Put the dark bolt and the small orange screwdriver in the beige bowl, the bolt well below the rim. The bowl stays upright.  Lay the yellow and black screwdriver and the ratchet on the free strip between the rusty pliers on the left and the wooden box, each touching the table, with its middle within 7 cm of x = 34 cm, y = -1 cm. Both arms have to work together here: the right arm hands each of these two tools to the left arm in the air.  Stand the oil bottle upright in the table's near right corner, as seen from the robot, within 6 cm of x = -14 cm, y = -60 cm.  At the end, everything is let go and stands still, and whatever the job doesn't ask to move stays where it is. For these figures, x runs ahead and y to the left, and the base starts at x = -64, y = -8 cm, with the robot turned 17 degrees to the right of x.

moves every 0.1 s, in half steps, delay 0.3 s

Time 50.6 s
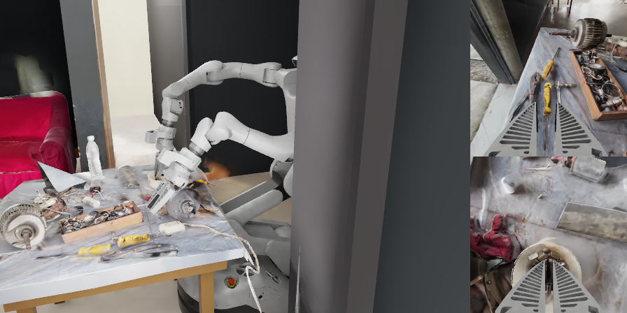C520 R406694707477596485444499583011e473591779 L426670577440574469455501589034e557613600 E500530

R499506502 L499490489
R497498503
R496496501 L503508505
R496496501 L504506501
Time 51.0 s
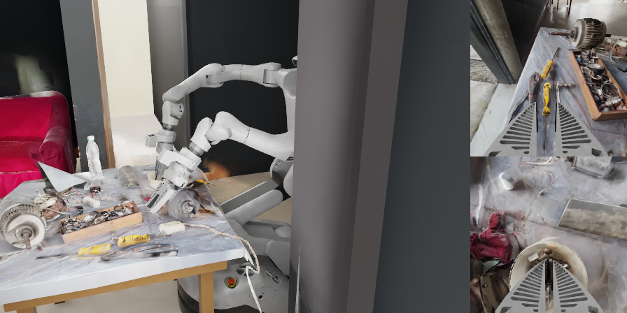C520 R406698706477596485444500583011e473594779 L426669577440573469454500589034e557611600 E500530

R496496499
hold
hold
hold
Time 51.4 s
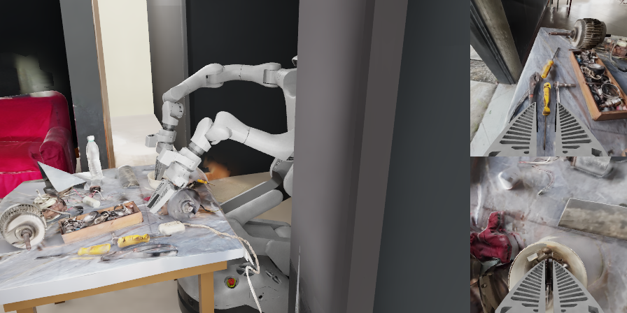C520 R406697706477596485444500583011e473594779 L426670577440574469455501589034e557611599 E500530

hold
R500500500500500500514
R500500500500500500514
R500500500500500500512
hold
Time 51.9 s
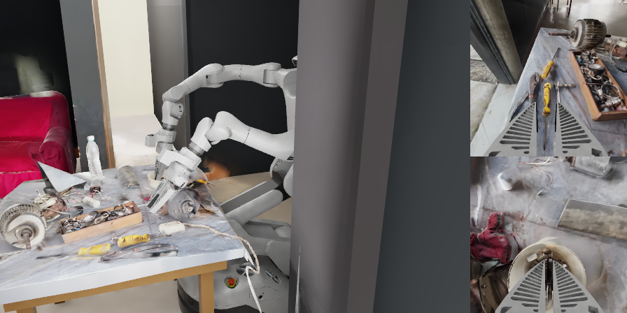C520 R406697707477596485444500583011e473594778 L426670577440574469455501589034e557610599 E500530

hold
hold
hold
R500468500500498500500
